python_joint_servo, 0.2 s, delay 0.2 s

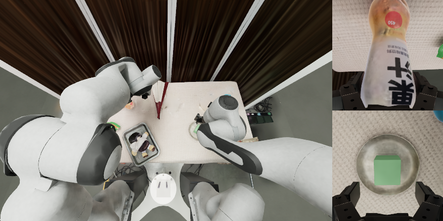R joints 50 -14 -53 -158 -22 147 5, 386 -247 132, 0 -1 -100, -56 -83 1, 70. L joints -21 27 8 -111 43 113 4, 569 261 146, -7 71 -70, -100 -5 4, 60. Camera 182 -19 861, 38 0 -92, 2 -100 1
right.servo_j([0.879, -0.253, -0.932, -2.752, -0.383, 2.561, 0.092])
right.gripper.move(0.070)
left.servo_j([-0.365, 0.468, 0.138, -1.934, 0.746, 1.967, 0.065])
left.gripper.move(0.060)

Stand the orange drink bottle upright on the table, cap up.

left.servo_j([-0.385, 0.523, 0.168, -1.877, 0.806, 1.937, 0.010])
left.gripper.move(0.020)
